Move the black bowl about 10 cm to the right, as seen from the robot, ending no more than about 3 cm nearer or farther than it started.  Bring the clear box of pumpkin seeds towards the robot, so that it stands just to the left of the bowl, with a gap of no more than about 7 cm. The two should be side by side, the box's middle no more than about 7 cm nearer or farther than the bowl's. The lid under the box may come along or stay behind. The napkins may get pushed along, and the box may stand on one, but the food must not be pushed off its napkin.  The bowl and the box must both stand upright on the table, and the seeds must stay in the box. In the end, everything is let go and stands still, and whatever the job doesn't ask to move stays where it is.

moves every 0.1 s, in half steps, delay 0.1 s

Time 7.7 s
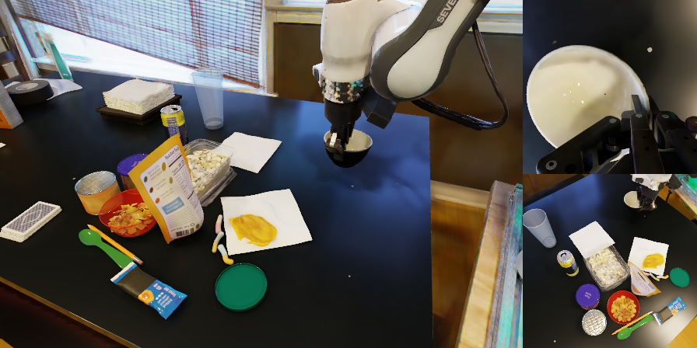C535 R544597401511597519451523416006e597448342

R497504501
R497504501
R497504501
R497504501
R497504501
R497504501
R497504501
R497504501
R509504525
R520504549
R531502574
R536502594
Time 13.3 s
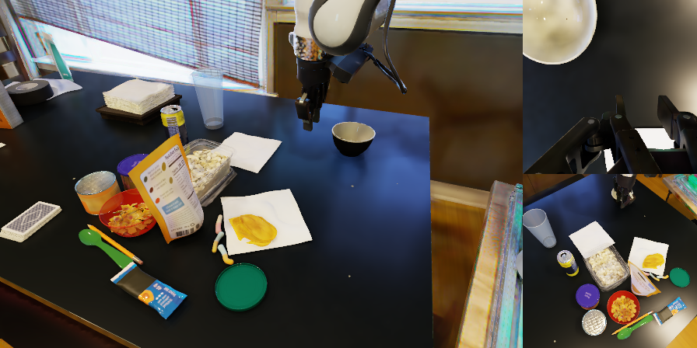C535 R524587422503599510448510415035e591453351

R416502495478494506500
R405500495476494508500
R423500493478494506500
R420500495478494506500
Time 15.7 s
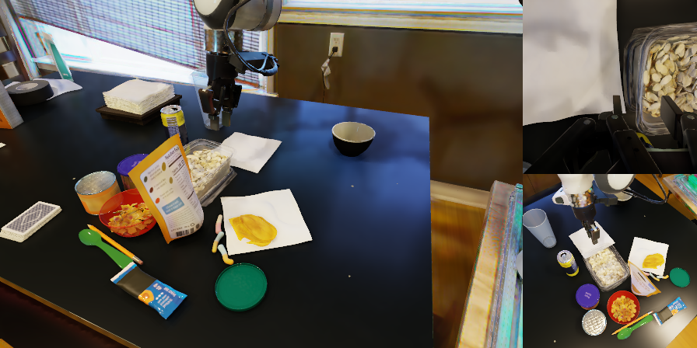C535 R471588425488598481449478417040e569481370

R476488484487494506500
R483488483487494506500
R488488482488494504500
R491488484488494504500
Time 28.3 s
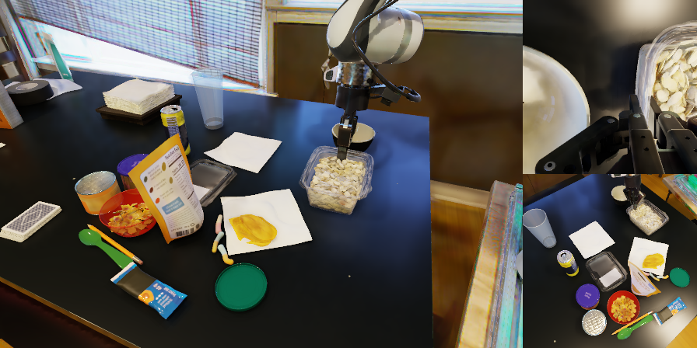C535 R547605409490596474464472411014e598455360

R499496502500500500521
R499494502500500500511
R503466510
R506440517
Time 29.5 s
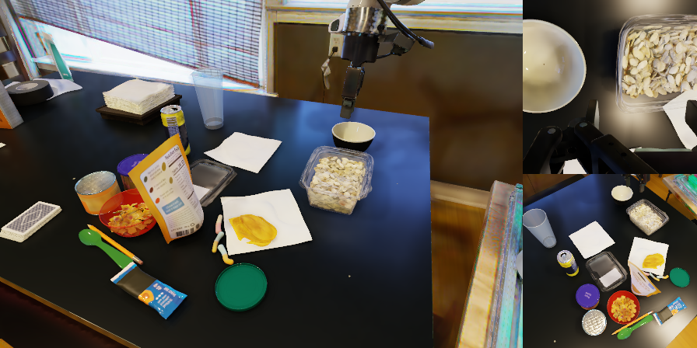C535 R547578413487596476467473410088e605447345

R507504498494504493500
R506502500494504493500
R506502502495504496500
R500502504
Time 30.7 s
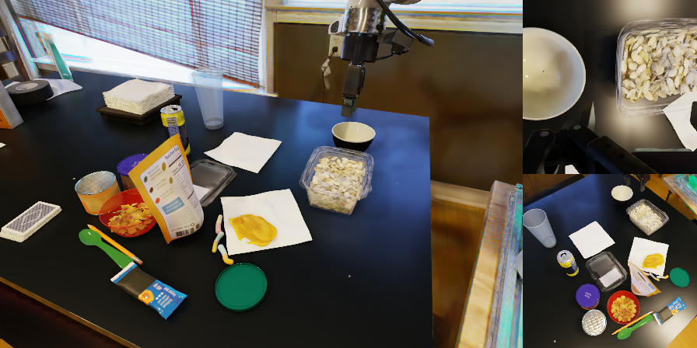C535 R548579413489596474464472411088e605447346

hold
hold
hold
hold
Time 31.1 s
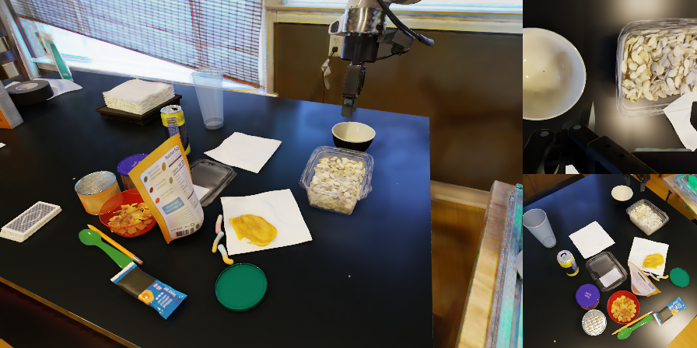C535 R548579413489596474464472411088e605447346

hold
hold
hold
hold
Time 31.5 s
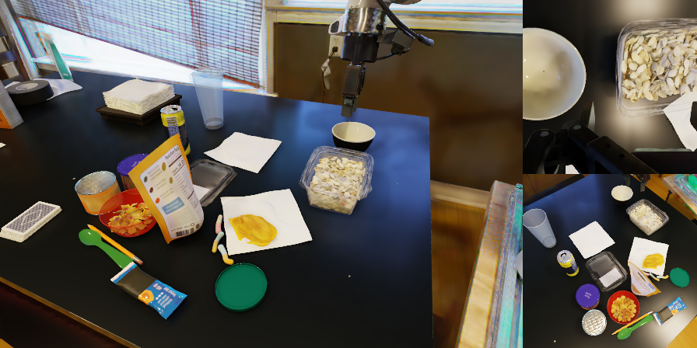C535 R548579413489596474464472411088e605447346

hold
hold
hold
hold
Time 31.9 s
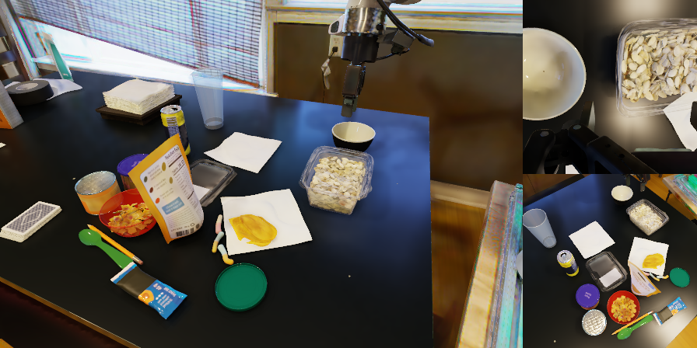C535 R548579413489596474464472411088e605447346

done
